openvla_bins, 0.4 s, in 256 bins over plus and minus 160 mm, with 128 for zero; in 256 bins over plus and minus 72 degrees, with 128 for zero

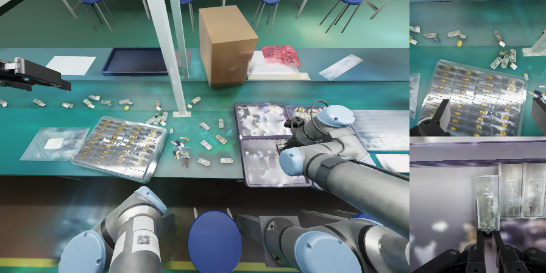R 384 82 657, 0 45 89, 100 -2 1, 12. L -371 -119 321, -2 -3 100, 100 0 2, 88. Camera 640, 0 -45 -89

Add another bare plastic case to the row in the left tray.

128 122 131 128 128 128 34 128 128 128 128 128 128 255
